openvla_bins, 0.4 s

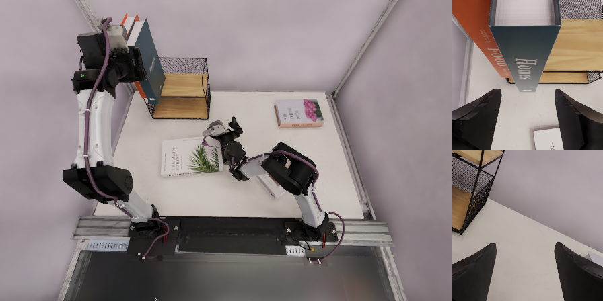R 1 -126 864, -16 -93 32, 88 -28 -38, 65. L -321 -280 709, 2 -57 82, 100 1 -2, 63. Camera 845, -1 -50 -87

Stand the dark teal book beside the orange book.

133 143 128 106 106 105 151 140 148 153 180 128 126 183
